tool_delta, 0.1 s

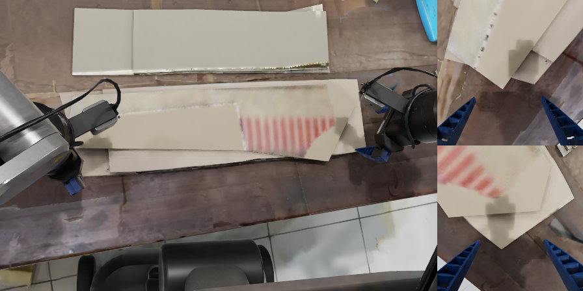R 517 793 162, -7 100 4, 52 0 85, 97. L -104 794 95, 7 100 5, 59 0 -81, 99. Camera 845, 22 96 15, 97 -23 0

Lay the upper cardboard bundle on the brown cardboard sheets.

R494498501500500503501 L498499500500500499501
